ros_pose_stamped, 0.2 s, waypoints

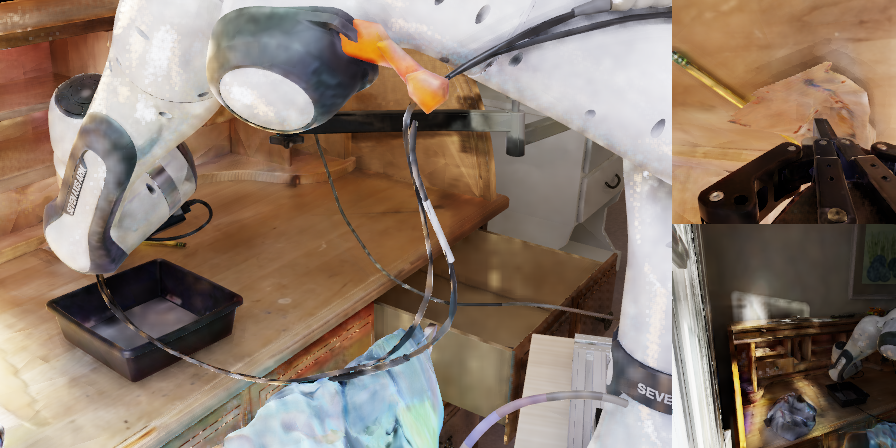R 738 -277 215, 36 -52 -77, 61 76 -23, 0. Camera 108 661 715, 26 -88 -40, -96 -28 0
pose: {position: {x: 0.7375, y: -0.2773, z: 0.2146}, orientation: {x: 0.279, y: 0.899, z: -0.209, w: 0.266}}
gripper: {position: 0.0000}

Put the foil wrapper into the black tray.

pose: {position: {x: 0.7476, y: -0.2837, z: 0.2046}, orientation: {x: 0.276, y: 0.897, z: -0.213, w: 0.273}}
gripper: {position: 0.0002}
